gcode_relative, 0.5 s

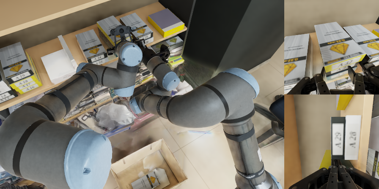R 752 41 855, 83 55 0, 0 0 -100, 0. L 702 103 860, 75 22 -62, 28 -96 0, 60. Camera 2 -1 1538, 54 0 -84, 0 -100 0

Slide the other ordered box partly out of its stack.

T1 G91 G1 X-29.7 Y-21.4 Z-0.2 A0.0 B0.0 C0.0 S0.0
T2 G91 G1 X-30.2 Y-20.3 Z0.5 A0.0 B0.0 C0.0 S60.6
